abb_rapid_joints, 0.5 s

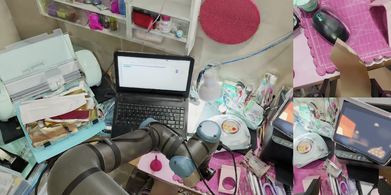R joints -73 -55 -112 -77 84 16, 377 -339 422, 47 0 -88, -2 -100 -1, 87. L joints -117 -87 -129 -55 91 -2, 292 -14 107, 0 0 -100, -43 -91 0, 63. Camera -229 50 1174, 62 16 -77, 24 -97 0
T_ROB_R: MoveAbsJ [-73.0,-54.8,-112.3,-77.1,83.6,16.1], vmax, fine, tool0;
T_ROB_R: g_MoveTo 87.3;
T_ROB_L: MoveAbsJ [-116.8,-87.4,-128.6,-55.4,91.0,-1.9], vmax, fine, tool0;
T_ROB_L: g_MoveTo 62.8;

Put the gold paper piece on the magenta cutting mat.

T_ROB_L: MoveAbsJ [-122.1,-94.0,-125.7,-51.8,90.5,-6.8], vmax, fine, tool0;
T_ROB_L: g_MoveTo 22.9;
